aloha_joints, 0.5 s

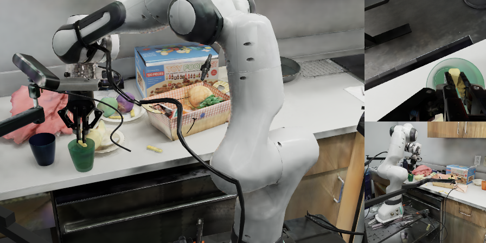R joints 14 20 21 -106 9 112 51, 444 365 306, -34 11 -93, 33 94 -1, 12. Camera -766 389 1016, 84 -23 -49, -26 -97 0
[0.248, 0.350, 0.359, -1.851, 0.154, 1.949, 0.883, 0.13]

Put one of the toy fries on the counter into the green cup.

[0.260, 0.398, 0.351, -1.872, 0.139, 2.030, 0.878, 0.00]
